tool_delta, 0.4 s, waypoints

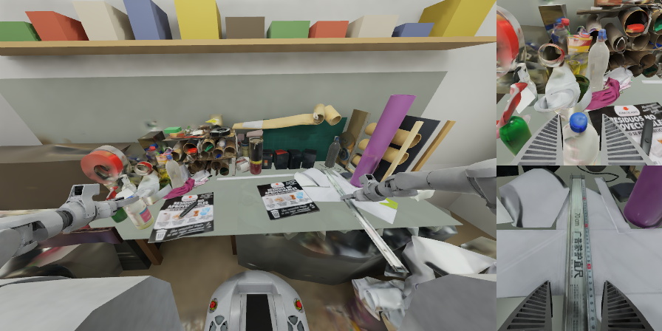R 614 626 631, 4 80 59, 100 0 -7, 78. L -563 456 475, -5 51 86, 100 0 7, 59. Base. Camera 651, -1 51 86, 100 2 0

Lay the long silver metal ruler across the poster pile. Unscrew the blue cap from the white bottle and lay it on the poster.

R496500505500500500502 L501500512500500500501 B500500500
